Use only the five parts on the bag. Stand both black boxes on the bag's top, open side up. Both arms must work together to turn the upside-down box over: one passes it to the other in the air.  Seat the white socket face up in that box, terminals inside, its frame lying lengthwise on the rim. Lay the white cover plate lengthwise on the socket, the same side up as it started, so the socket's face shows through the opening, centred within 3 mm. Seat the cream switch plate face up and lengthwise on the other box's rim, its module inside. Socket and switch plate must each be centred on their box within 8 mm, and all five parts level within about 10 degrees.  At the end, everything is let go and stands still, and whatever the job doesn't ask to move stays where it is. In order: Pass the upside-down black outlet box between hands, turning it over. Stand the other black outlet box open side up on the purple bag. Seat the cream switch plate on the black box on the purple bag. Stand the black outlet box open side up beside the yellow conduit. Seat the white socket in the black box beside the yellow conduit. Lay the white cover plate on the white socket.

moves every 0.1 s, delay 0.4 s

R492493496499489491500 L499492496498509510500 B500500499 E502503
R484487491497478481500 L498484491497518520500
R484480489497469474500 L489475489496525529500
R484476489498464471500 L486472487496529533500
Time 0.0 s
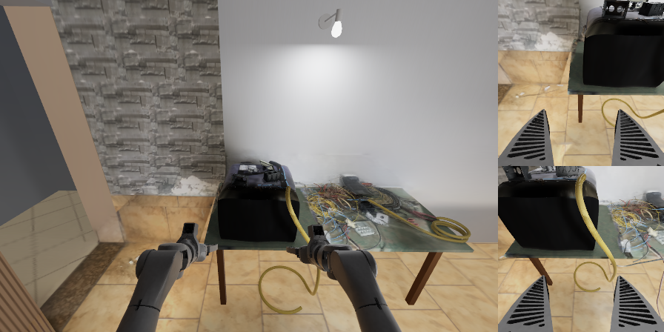C523 R558666409497567574600502502119e553603265 L450664409503566575600499498119e434602266 E500524

R488473489499462469500 L481469489496531534500
R490471491501461470500 L480468490496532534500
R491468495503460472500 L476463493497532533500
R488466498504460473500 L477460494498532532500
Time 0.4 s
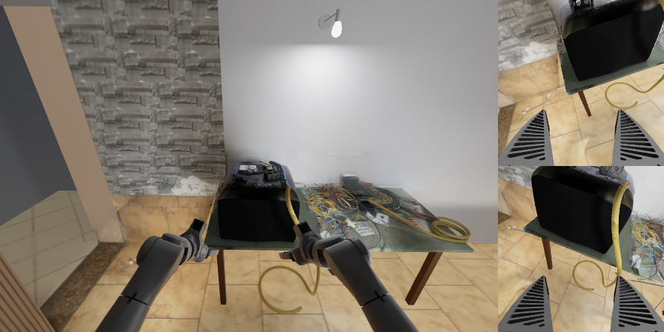C523 R545661403488573568586473544119e569601268 L452657404504571570587531463119e418593273 E500524

R486463499506459475500 L479458497499534531500
R482461500507458477500 L483456498498535530500
R479463497508457478500 L485455499498536529500
R476464496508456480500 L488455499498536527500
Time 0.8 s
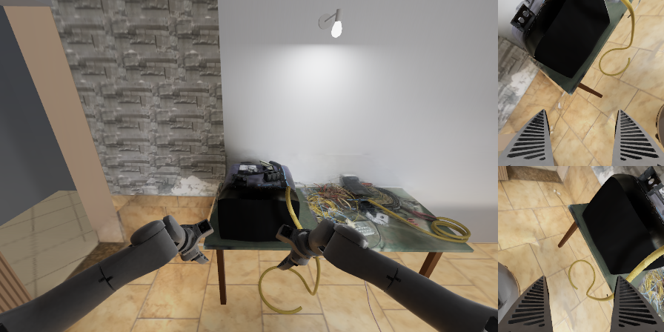C523 R535654395481580557529449581119e596588279 L449648397503579562538556426119e396569285 E500524

R475467493509455481500 L490459495498537526500
R475470492510455482500 L492464491497538526500
R475472489510454483500 L492468489496538525500
R475472489511454484500 L493469489496538524500
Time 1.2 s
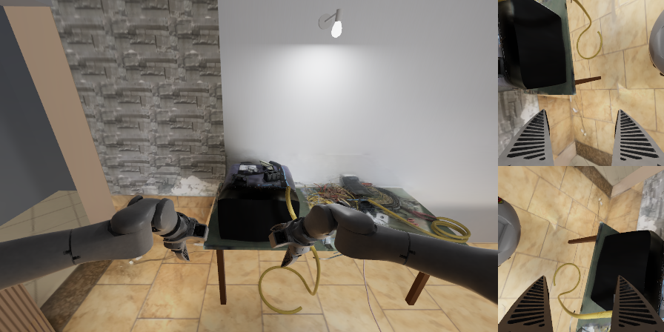C523 R524642391472583549461444573119e608572289 L445634393501583556472554421119e386544290 E500524

R474473488513454486500 L491469490496538523500
R471473487513454487500 L492469490496537522500
R471474486514454488500 L493473491496533518500
R470473486515453490500 L496477492497529514500
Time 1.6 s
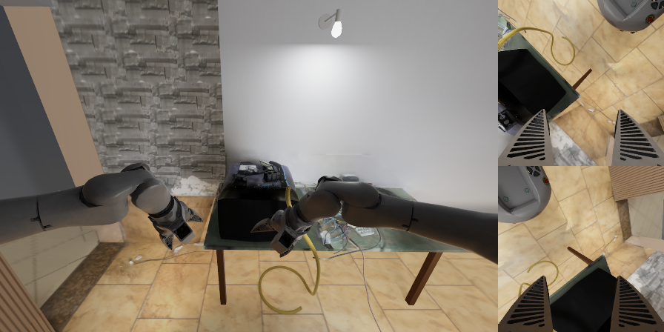C523 R513632386464585539414453522119e609562297 L445621388501587550419530450119e382530288 E500524

R475478485514459492500 L498486496499516508500
R479480487512466494500 L500494499500504502500
R488487492506482497500
R495494497501495499500
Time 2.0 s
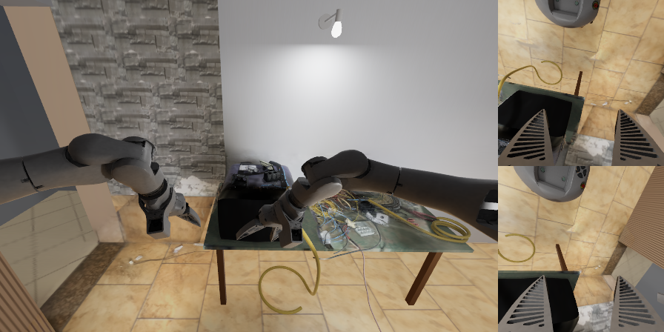C523 R501622380455584529416471454119e604554307 L442612384501590545400504494119e382524288 E500524

R499497501
R500498501
R500498501
R500498501
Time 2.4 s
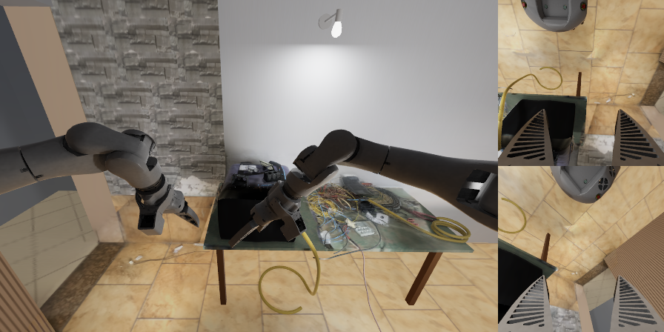C523 R496618377452584524432481429119e600550312 L443610384501589545400502498119e382522288 E500524

R500498501
hold
hold
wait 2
B505499499
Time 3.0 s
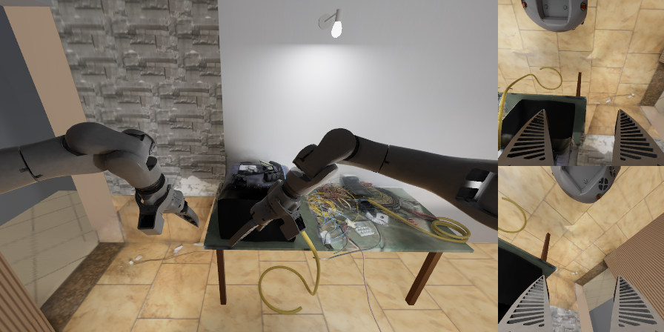C523 R496617377452584524432481429119e599550313 L443610384501590545400502498119e382522289 E500524

B510499498
B515498497
B519497497
B521497497
B521496496
B521496496
B521496496
B522496496
B522496497
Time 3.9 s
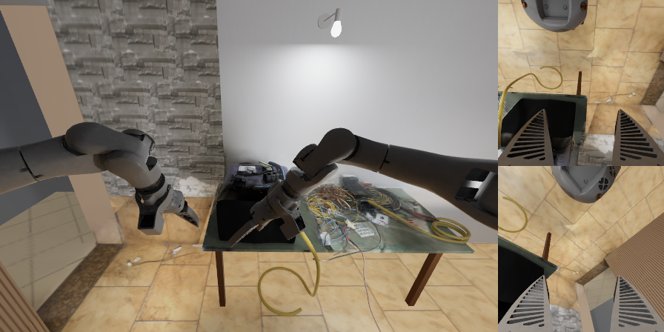C524 R498623380452584523433481428119e602555316 L445616387500590545400502497119e385528291 E500524

B522496497
B522496497
B522496497
B522496497
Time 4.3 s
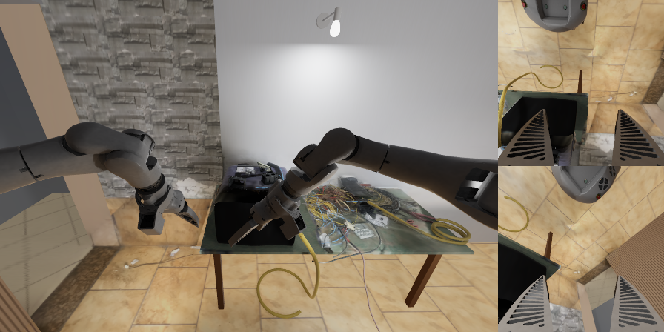C525 R497620377452584523433481428119e601552313 L444613383500590545400502497119e385525287 E500524

B522496496
B521496496
B521496496
B521496497
